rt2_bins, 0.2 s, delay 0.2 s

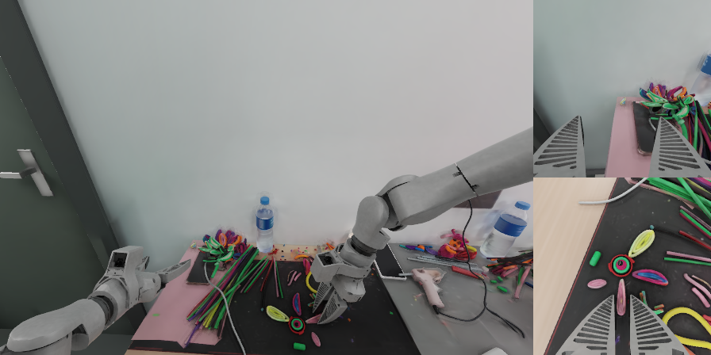R 390 -121 20, -7 30 -95, 97 24 0, 21. L 499 320 96, 88 -8 -47, -9 -100 0, 118. Base. Camera 41 27 615, 89 0 -46, 0 -100 0

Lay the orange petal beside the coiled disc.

0 129 128 138 129 127 129 195 128 128 128 128 128 128 3 128 128 128
